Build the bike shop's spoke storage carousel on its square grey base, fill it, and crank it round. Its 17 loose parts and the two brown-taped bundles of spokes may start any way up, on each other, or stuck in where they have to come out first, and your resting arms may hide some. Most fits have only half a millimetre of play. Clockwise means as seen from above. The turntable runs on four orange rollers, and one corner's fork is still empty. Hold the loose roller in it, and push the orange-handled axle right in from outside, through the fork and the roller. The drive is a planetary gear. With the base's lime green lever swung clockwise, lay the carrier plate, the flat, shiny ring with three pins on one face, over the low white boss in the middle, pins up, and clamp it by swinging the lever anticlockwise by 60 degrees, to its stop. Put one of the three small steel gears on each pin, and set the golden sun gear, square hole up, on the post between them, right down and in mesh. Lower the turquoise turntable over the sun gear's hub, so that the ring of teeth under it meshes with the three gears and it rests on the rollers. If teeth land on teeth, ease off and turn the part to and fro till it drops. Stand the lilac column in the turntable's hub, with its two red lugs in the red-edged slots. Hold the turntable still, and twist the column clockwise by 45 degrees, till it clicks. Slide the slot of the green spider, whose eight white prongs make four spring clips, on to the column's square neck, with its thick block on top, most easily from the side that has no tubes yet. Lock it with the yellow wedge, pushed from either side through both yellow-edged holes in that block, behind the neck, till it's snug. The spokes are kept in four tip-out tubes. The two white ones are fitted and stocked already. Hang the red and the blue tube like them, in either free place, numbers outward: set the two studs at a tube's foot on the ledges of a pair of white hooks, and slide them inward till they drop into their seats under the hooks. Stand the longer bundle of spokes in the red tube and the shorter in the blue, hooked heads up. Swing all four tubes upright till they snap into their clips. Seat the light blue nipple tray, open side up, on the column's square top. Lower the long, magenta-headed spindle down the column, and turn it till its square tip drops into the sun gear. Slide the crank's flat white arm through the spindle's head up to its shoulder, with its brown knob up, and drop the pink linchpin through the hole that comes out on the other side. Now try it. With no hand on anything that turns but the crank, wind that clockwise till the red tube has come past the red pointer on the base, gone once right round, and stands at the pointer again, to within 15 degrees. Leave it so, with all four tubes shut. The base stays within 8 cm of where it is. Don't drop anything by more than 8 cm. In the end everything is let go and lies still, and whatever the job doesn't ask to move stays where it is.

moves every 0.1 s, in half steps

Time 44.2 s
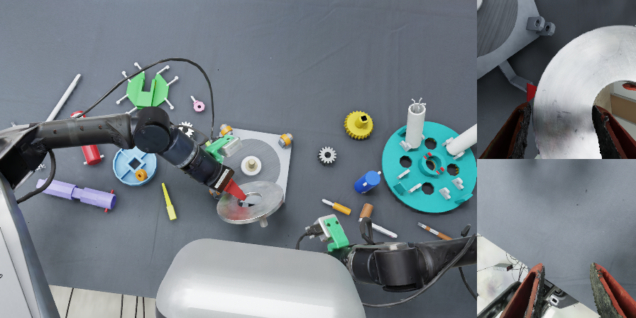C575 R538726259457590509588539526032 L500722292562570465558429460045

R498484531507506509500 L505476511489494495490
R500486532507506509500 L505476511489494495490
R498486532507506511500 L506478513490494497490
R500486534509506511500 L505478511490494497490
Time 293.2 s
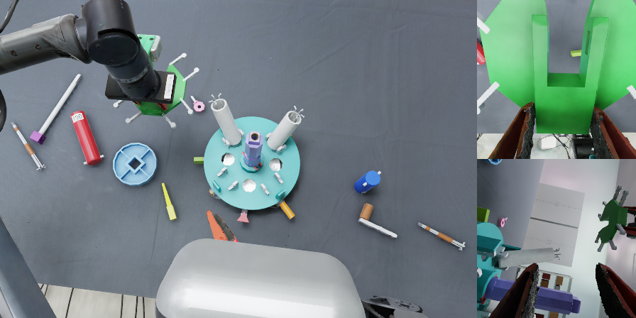C575 R489711281453505588481402496041 L462681325504600500599497490038

L501486494
L500486496
L500486496
L500486496
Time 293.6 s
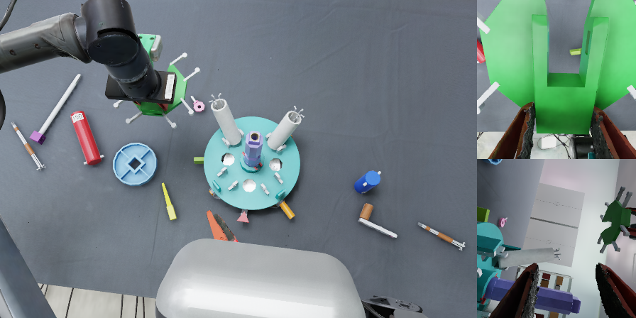C575 R489711281453505588481402496041 L463680324503600500599497490038

L499488494502500500490
L499488494
L499488494
L500486496
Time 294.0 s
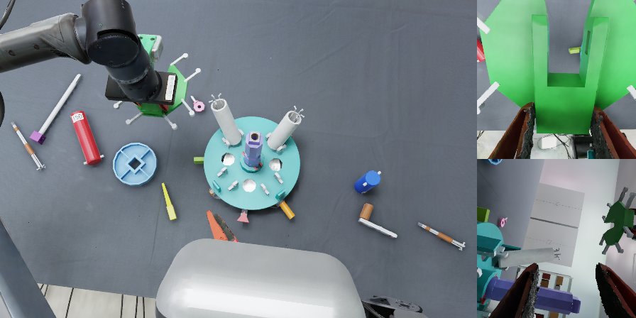C575 R489711281453505588481402496041 L463678323504600500599497489038

L500486496
L500486496
L500488496
L500492498
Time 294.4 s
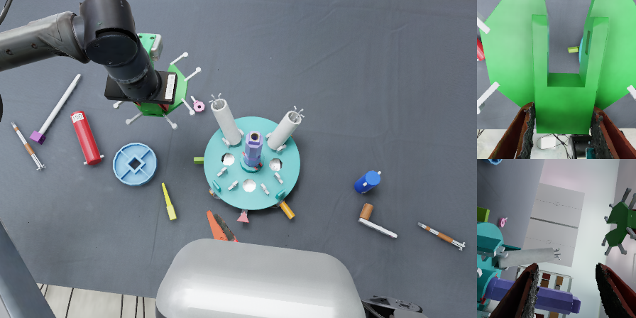C575 R489711281453505588481402496041 L464677323504600501599496490038

L498494498
L498494498
L498494498
L498494498
L498496498
hold
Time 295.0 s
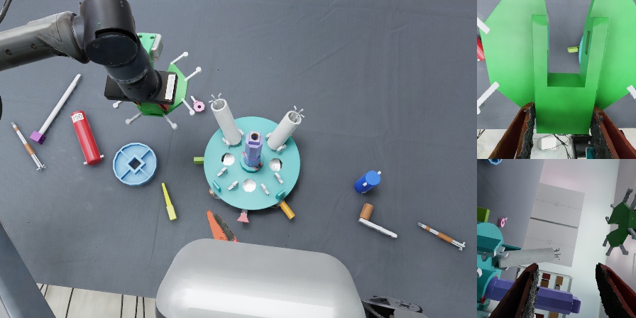C575 R489711281453505588481402496041 L464676322504600501599496489038

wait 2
L502504498
L507518493500496500490
L514538486502492500490
L523558477504488502490
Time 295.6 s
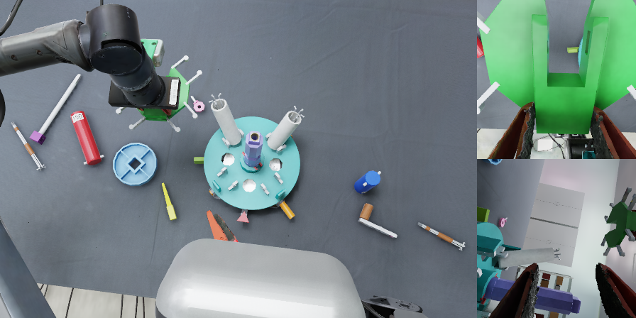C575 R489711281453505588481402496041 L465678321503600502600497493038

L532574466504486500490
L539582457504486498490
L544584444503488496490
L548582434501488492490
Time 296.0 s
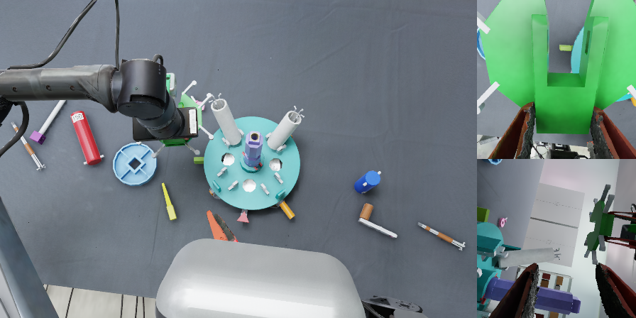C575 R489711281453505588481402496041 L472695312504600507600495508038

L549578425499488488490
L549570422498490486490
L544560418496490484490
L541548420496492484490
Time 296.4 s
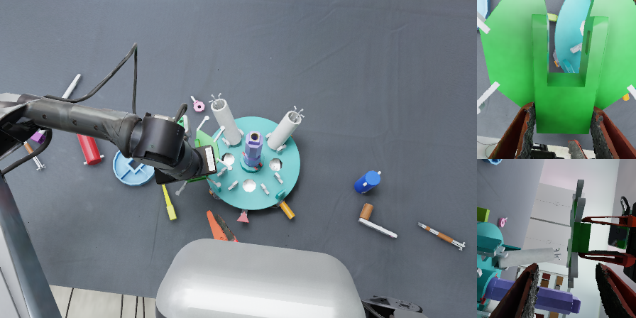C575 R489711281453505588481402496041 L481707298513599507597486519038

L534538429494494485490
L527528444495496489490
L516516464497498492490
L510508483
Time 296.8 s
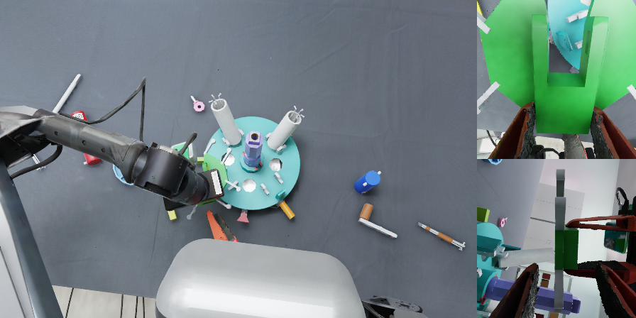C575 R489711281453505588481402496041 L484711289519598505595481523038

L505504495
L504502500
L504502500
L504502500
L504502500
hold
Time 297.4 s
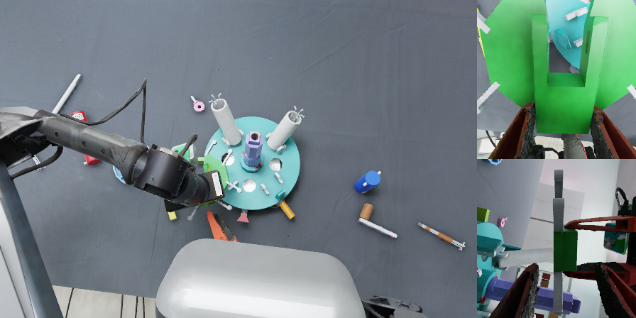C575 R489711281453505588481402496041 L485711289520598505595480523038

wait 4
R495500511
R492502517
R489500522
R489496522
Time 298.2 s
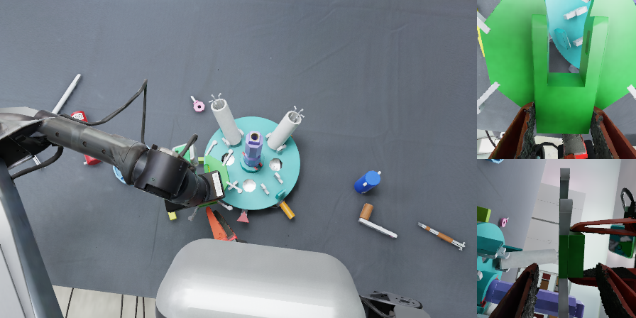C575 R489712283453506588480402496041 L485712288520598505595480523038

R488494520502500500500
R490494517
R490496515
R490496513
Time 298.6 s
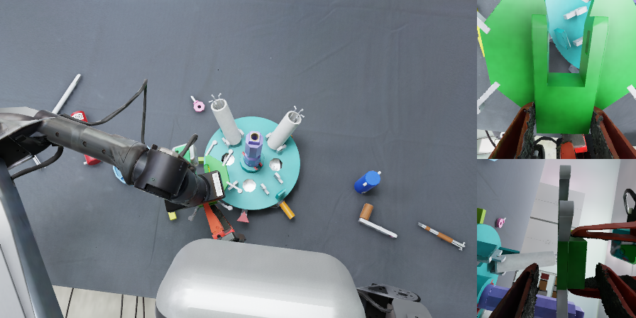C575 R487712286454505588479402495041 L485712288520598505595480523038

R491496511
R491496511
R491498511
R493496509
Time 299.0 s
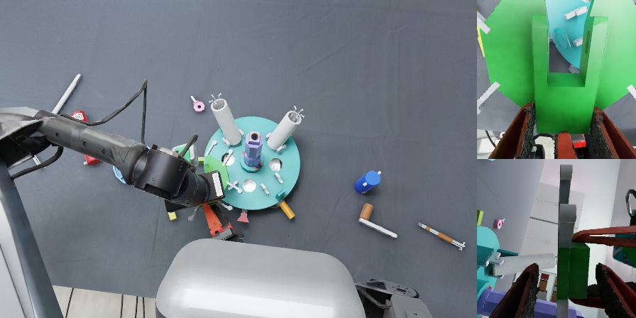C575 R486712288454505588479402495041 L485712288520598505595480523038

R493496509
R493496509
R493496509
R493496509
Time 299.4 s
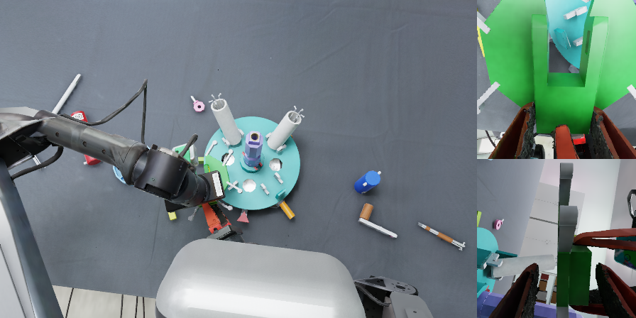C575 R486712289454505588479402495041 L485712288520598505595480523038

R493496509
R493496509
R491496509
R493498509
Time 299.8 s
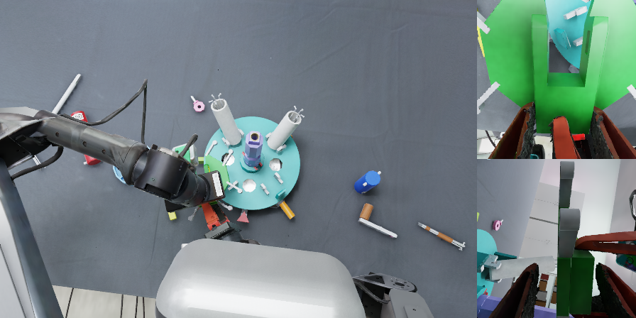C575 R485712291454505588479402495041 L485712288520598505595480523038

R493496509
R495496505
R494496503
R496496500
R496496500
R496496500
R496496500
